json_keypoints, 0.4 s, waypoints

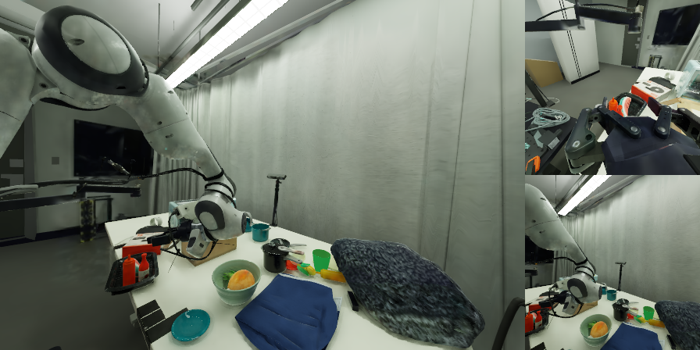R 352 293 188, -51 83 -24, 85 52 -1, 88. Camera 178 -393 449, 73 68 -4, 69 -73 3
{"arm": {"points": [413.5, 194.1, 216.0, 306.2, 265.0, 188.3, 398.2, 321.5, 187.0]}}

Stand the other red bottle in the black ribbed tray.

{"arm": {"points": [410.9, 192.3, 222.1, 302.7, 261.6, 193.9, 394.0, 318.7, 189.8]}}
